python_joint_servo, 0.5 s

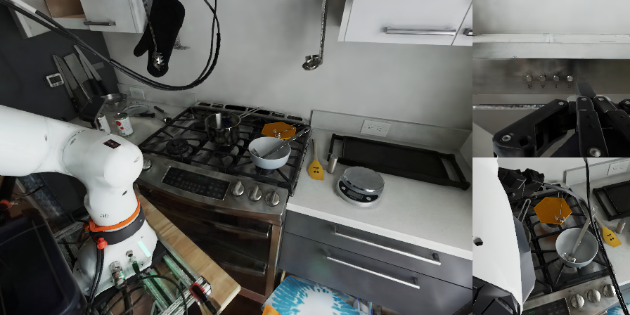R joints 17 -50 6 -142 9 182 -5, 437 198 783, 93 36 -2, -36 93 0, 0. Camera -77 -520 656, 58 56 -59, 68 -73 -2
arm.servo_j([0.294, -0.868, 0.113, -2.475, 0.163, 3.181, -0.083])
arm.gripper.move(0.000)

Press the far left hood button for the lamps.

arm.servo_j([0.312, -0.758, 0.091, -2.421, 0.159, 3.252, -0.103])
